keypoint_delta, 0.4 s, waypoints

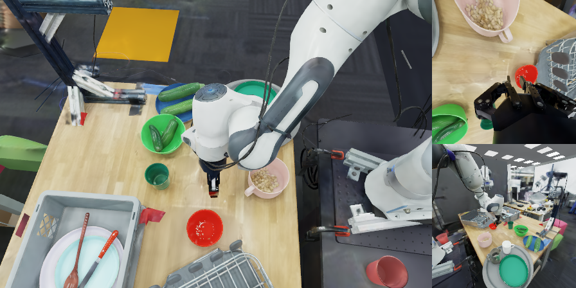R -8 794 250, 2 94 -33, 3 -33 -94, 32. Camera 909, 0 89 45, 100 0 0

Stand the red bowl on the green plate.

R463521471502496481507493492
